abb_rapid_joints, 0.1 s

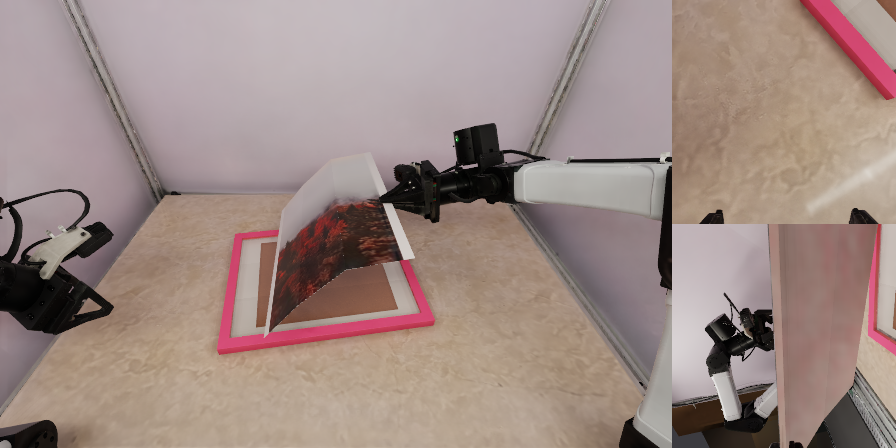R joints 21 111 84 -6 -74 63, 379 -89 244, -11 98 -15, -8 -16 -98, 1. L joints 11 51 52 -66 19 37, 204 383 183, 44 -24 -86, -50 -87 -1, 54. Camera -86 3 579, 77 0 -64, 0 -100 0
T_ROB_R: MoveAbsJ [20.6,111.1,84.2,-6.3,-73.8,63.1], vmax, fine, tool0;
T_ROB_R: g_MoveTo 1.5;
T_ROB_L: MoveAbsJ [11.1,51.5,52.4,-66.5,19.1,36.9], vmax, fine, tool0;
T_ROB_L: g_MoveTo 54.2;

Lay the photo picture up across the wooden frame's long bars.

T_ROB_R: MoveAbsJ [23.7,113.4,79.9,16.8,-73.1,73.5], vmax, fine, tool0;
T_ROB_R: g_MoveTo 0.0;
